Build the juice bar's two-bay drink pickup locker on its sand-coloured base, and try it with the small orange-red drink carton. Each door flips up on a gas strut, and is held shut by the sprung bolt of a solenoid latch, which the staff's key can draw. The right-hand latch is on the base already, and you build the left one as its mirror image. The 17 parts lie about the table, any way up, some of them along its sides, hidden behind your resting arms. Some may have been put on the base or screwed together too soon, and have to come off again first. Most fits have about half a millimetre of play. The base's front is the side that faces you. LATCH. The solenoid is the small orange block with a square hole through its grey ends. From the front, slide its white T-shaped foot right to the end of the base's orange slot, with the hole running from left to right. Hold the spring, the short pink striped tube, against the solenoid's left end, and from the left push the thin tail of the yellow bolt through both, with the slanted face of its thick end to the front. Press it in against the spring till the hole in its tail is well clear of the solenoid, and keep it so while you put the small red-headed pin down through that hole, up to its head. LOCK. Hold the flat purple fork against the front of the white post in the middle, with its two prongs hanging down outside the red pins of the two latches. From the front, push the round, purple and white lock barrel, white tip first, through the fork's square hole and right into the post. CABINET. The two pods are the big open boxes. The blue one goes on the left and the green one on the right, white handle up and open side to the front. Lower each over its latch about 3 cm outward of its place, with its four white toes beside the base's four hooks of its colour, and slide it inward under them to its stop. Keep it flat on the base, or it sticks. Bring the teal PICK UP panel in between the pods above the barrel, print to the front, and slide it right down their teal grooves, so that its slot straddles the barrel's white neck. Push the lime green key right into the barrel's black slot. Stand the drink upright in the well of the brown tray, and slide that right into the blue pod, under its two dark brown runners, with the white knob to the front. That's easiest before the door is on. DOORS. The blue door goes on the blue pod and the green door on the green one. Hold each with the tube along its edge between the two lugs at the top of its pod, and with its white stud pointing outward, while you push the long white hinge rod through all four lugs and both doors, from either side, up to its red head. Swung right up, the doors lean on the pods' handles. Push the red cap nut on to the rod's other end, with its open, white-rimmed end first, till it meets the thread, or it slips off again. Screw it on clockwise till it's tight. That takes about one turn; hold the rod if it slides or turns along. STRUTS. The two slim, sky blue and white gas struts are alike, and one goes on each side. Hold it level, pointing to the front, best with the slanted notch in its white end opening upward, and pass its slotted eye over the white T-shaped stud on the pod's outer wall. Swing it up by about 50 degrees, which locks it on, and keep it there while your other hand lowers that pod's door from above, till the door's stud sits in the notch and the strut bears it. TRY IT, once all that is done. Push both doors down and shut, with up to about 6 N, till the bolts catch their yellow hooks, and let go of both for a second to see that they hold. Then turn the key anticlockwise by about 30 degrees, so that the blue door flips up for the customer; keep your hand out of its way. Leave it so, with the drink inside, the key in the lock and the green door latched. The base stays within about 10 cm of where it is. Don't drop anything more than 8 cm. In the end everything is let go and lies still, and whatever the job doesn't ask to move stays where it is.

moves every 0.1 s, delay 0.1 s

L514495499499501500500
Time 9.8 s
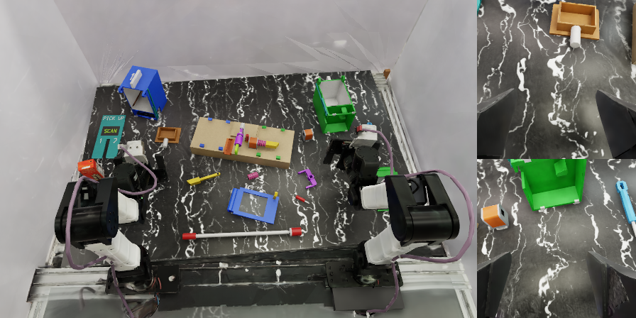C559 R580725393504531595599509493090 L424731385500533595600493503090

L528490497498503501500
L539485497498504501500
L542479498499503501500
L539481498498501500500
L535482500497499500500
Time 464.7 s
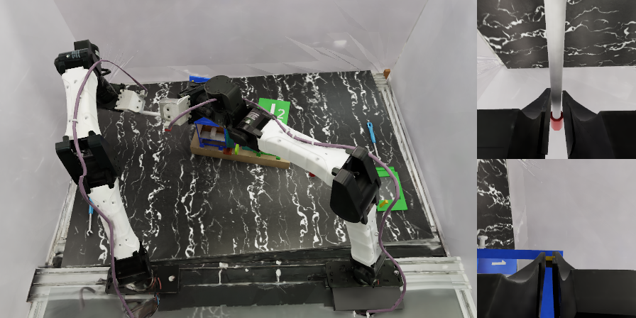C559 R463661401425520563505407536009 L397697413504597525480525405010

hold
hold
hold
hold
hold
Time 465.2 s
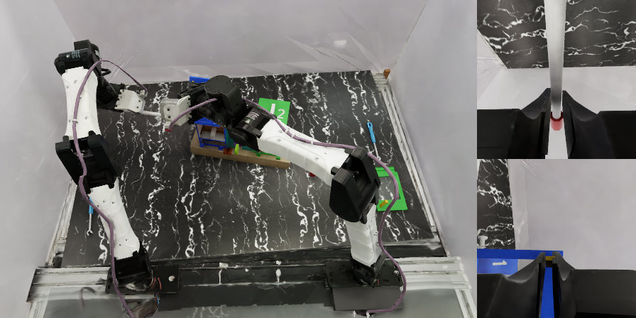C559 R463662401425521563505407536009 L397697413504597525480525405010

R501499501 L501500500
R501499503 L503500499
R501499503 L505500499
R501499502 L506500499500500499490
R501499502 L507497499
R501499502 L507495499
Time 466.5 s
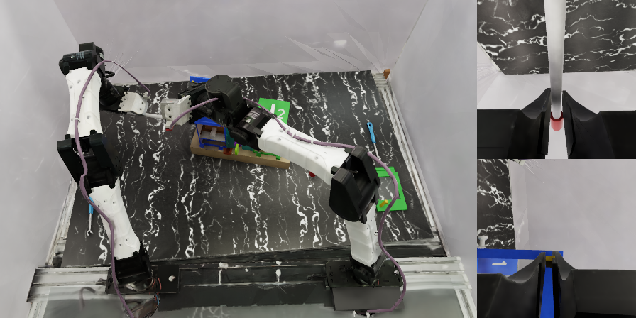C559 R463662402424521562504407536009 L399699413505597522480523405010

R500498499 L501491501
R500498499 L501495501
R500498500
R500498500
R500498499
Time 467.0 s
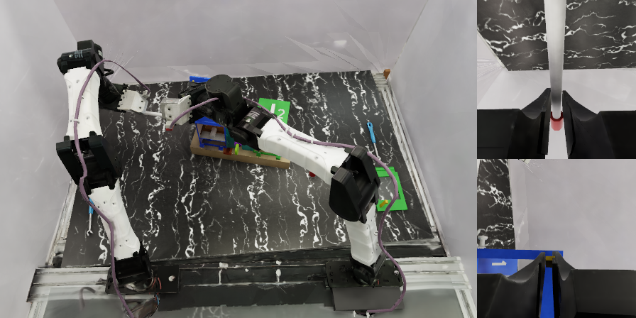C559 R463662402424521562504407536009 L399696413504597525480525405010

R500498499
hold
R500498500
R500498500
hold
R500498500
hold
hold
L500501500500499499490
L500501500
L500502500
L499501500
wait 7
L501501499
L503501499
L504501499
L505502498
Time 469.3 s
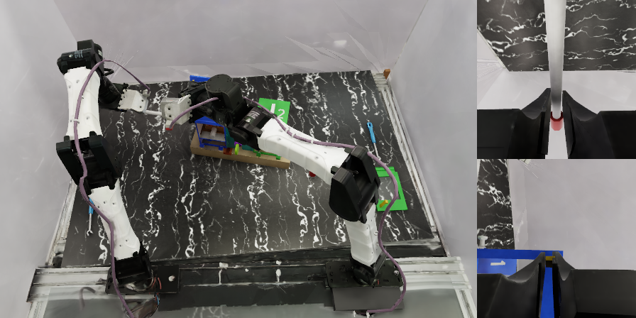C559 R463662402425520562504407536009 L400696413505597525481526405010

L506502498
L508502498
L509501497
L510499497
L510498496
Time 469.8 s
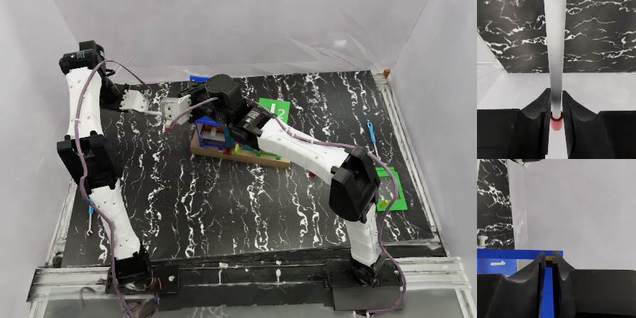C559 R463662402425520562505407536009 L401698413506597525482525405010

L509496496
L508496496
L506496497
L504497497
L503497497
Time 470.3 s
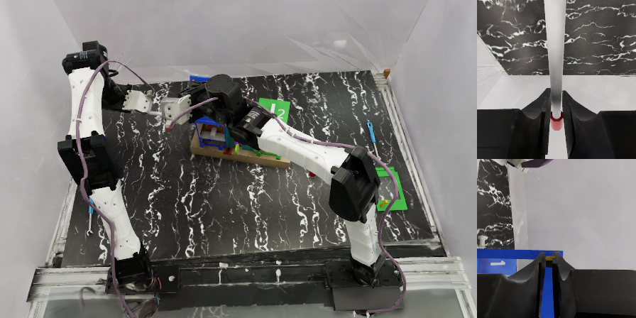C559 R463662402425520562505407536009 L402698413506597525482525405010

L503497497
L503497498
L502497499
hold
hold
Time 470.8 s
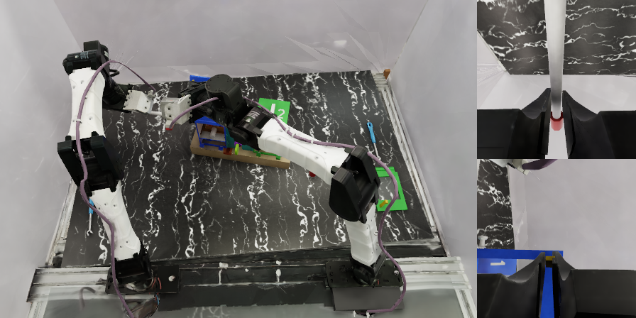C559 R463662402425520562505407536009 L403697412506597525481526405010

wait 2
L501501499
L503501498
L505501498
L507499499
L506498499
L506498499
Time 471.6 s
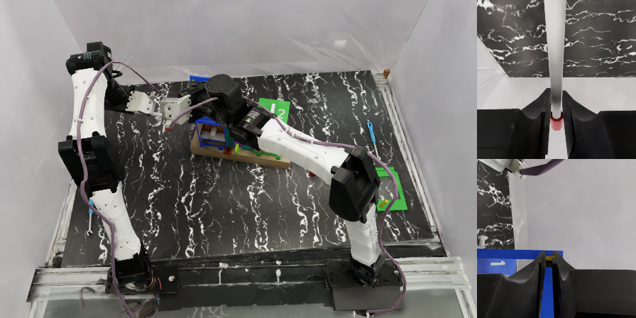C559 R463662402425520562505407536009 L405697412506597525481525405010

L506499499
L506499499
L507499499
L506499499
L506499498
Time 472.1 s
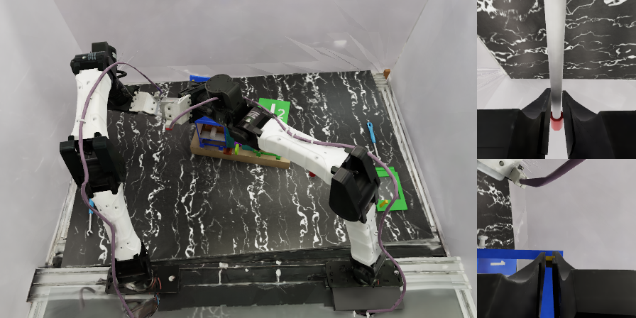C559 R463662402425520562505407536009 L408697411506597525481525405010

L506499498
L506499498
L507499499
L507500499
L507500499
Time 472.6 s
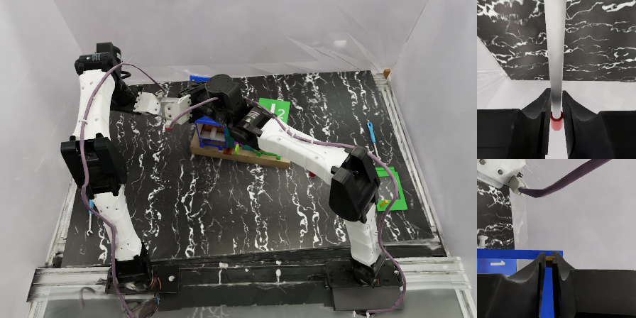C559 R463662402425520562505407536009 L411697411505597525481526405010

L504500499
hold
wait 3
L503499499
L507500498
L511500497
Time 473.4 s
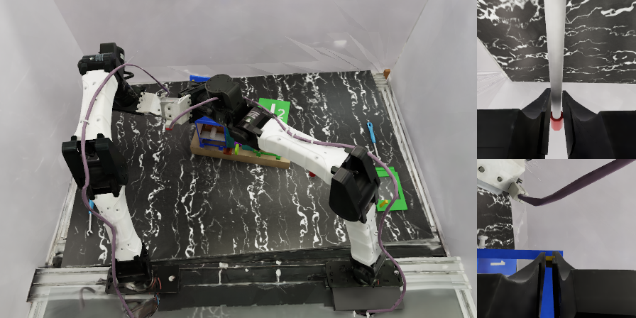C559 R463662402425520562505407536009 L413697410506597525481526405010

L513500498
L514500498
L513500497
L513501497
L512500497
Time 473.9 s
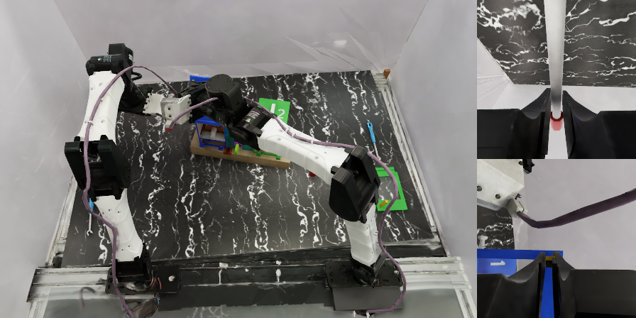C559 R463662402425520562504407536009 L418697409505597525481526405011

L508500498
L507501498
L507501498
L507501498
L509501499
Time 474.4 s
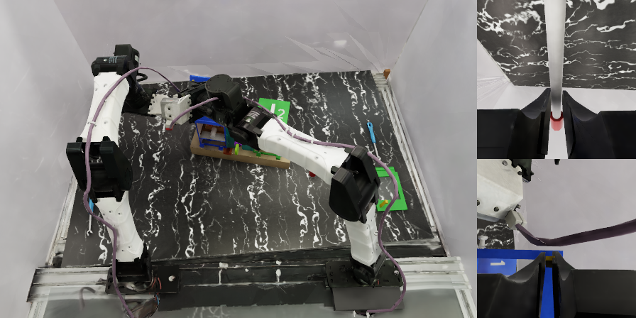C559 R463662402425520562504407536009 L421697408505597525481526405011

L510501498
L508501498
L505501499
L503501500
hold
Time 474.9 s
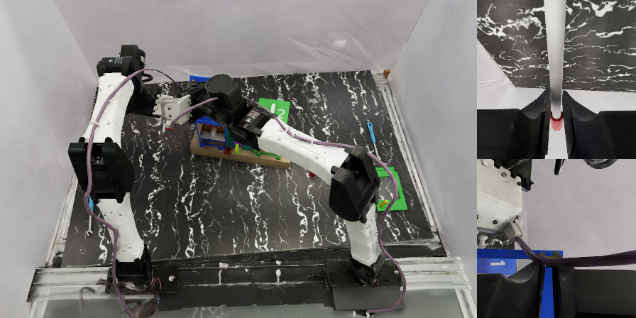C559 R463662402425520562504407536009 L424697408505597525481526405011

hold
L502501500501501499490
L504501500503501499490
L505501500505501498490
L507501500507501498490
L508501501507501497490
L510501501507502497490
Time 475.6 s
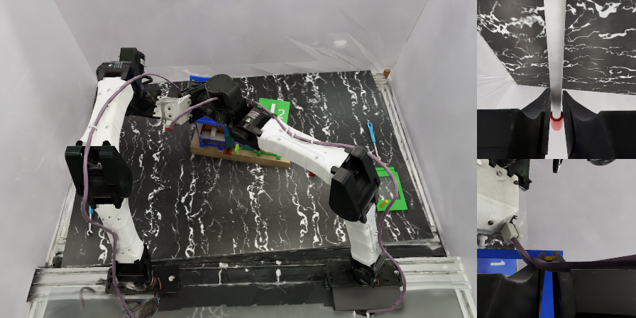C559 R463662402425520562504407536009 L425696407505595531482531407011

L511502502507502497490
L512502502507503497490
L514502501506503497490
L515502501506503496490
L517502501506503496490
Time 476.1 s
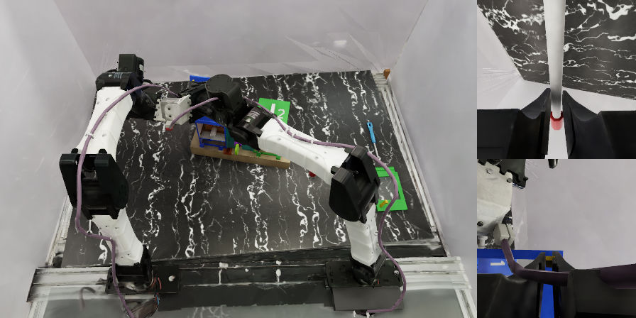C559 R463662402425520562504407536009 L425696407505591540483541410011

L518502500507503496490
L519502500507503495490
L521502500506504495490
L522502500506504495490
L524502500506505495490
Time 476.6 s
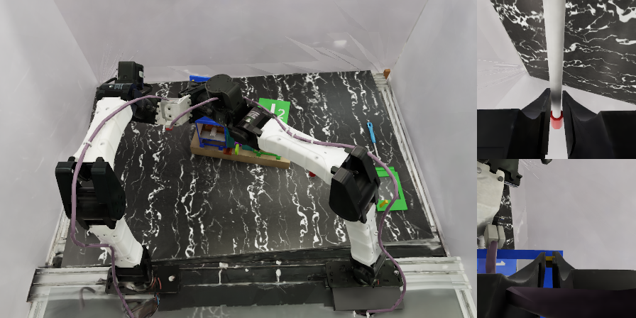C559 R463662402425520562504407536009 L425696407505587549485549414010

L525502500506505494490
L526502500506506494490
L526502500504506494490
L526502500502507494490
L526502500500507494490
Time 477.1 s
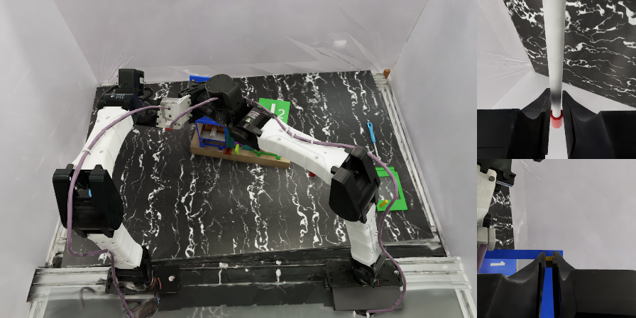C559 R463662402425520562504407536009 L425696407504583556486556419010

L526502500500507494490
L525502500500507494490
L521502500499507495490
L521502500499507495490
L520502500499506495490
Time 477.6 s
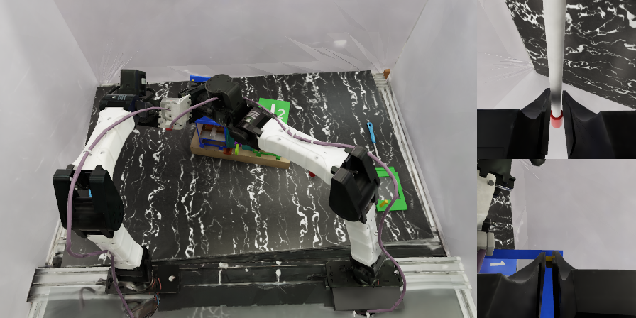C559 R463662402425520562504407536009 L427696407505582557486557419011

L520502500499506495490
L520502500499506495490
L520502500499506495490
L520502500499506495490
L520502500499506495490
L520502500499506495490
L520502500499506495490
L520502500499506495490
L520502500499506495490
L516502501499506495490
L512502502499505495490
L511502502499505495490
L509502503499505495490
L506502504499505495490
L505502504499505495490
L503502505499505496490
L500502506499505496490
L499502506499505496490
L499502506499505496490
L499501506499504496490
L499501506499503497490
L499501506499503497490
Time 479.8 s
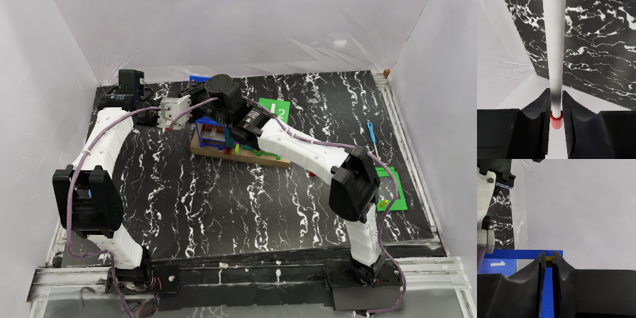C559 R463662402425520562504407536009 L427696407507582557485557419011

L499501506499503498490
L499501506499503498490
L499501505500503498490
L499501505
L499501504
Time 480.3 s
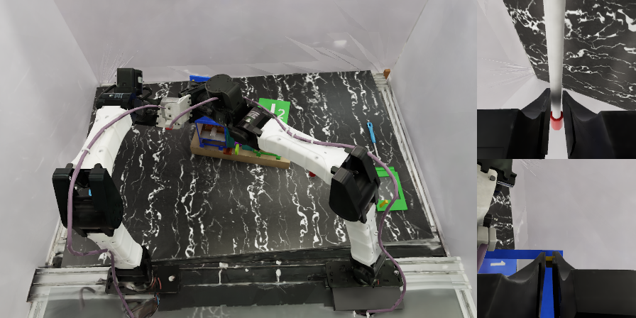C559 R463662402425520563505407536009 L427696408510582556485557419011

L499501504
L498501503
L498501503
L498501503
L498501503
L498501502
L498501502
L498501502
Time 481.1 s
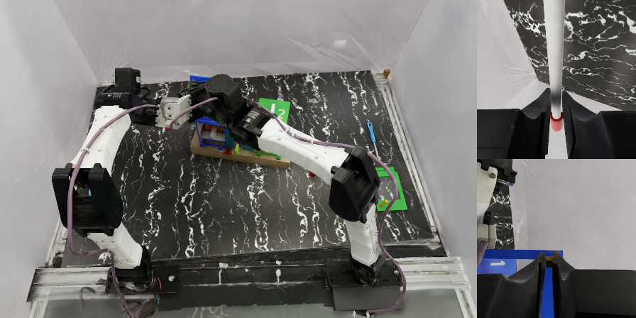C559 R463662402425520563505407536009 L427696408512582556484557420011

L498501502
L498501502
L498501501
L498501501
L498501501
L498501501
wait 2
L498501499
hold
L501501499
L504501498
L506501498
